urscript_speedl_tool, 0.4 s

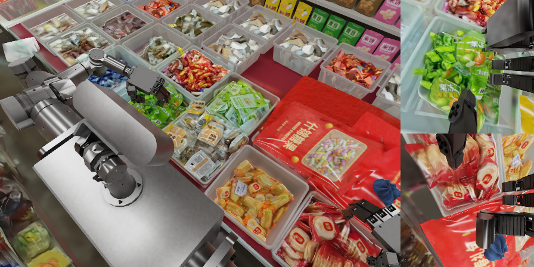R 489 759 127, -1 100 -2, -8 -2 -100, 102, tips -59 -39 150, -91 -153 147, -68 -175 144, -6 -90 65. L -224 837 725, -20 98 5, 98 19 8, 50, tips -57 81 130, -64 135 124, -45 167 130, -11 105 32. Camera 1009, 0 84 54, 100 0 0

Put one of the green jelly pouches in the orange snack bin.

speedl(in_tool([0.000, 0.000, 0.000, 0.00, 0.00, 0.00]), a=5) # right
rq_move(40) # right
set_thumb([0.000, 0.000, 0.000]) # right
set_index([0.000, 0.000, 0.000]) # right
set_middle([0.000, 0.000, 0.000]) # right
set_ring([0.000, 0.000, 0.000]) # right
speedl(in_tool([-0.018, -0.011, 0.002, 0.02, 0.05, 0.13]), a=5) # left
rq_move(123) # left
set_thumb([-0.001, -0.009, 0.007]) # left
set_index([-0.005, 0.013, 0.005]) # left
set_middle([0.000, 0.000, 0.000]) # left
set_ring([0.000, 0.000, 0.000]) # left
